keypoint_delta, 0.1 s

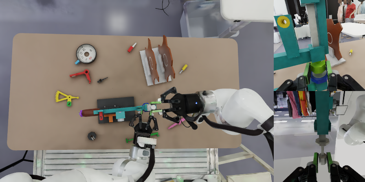R 105 699 0, -99 -11 -9, 9 1 -100, 17. L 100 900 -9, 17 0 99, 99 0 -17, 31. Camera 1020, 6 99 8, 100 -6 0

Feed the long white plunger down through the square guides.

R500500500501501482498501517 L501498500510500498491500501
